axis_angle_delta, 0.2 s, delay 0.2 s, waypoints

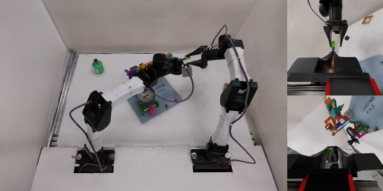R 432 -189 283, 23 89 -40, -59 -20 -78, 35. L 409 -146 300, 49 -86 -13, -58 -21 -79, 4. Camera -169 41 950, 50 1 -87, -1 -100 -1

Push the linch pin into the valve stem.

right position: 0.0 0.1 0.1; rotation: -0.68 -0.24 -0.69 0.9; gripper: 3.5
left position: 0.1 0.0 -0.7; rotation: 0.30 0.91 0.27 1.4; gripper: 0.0
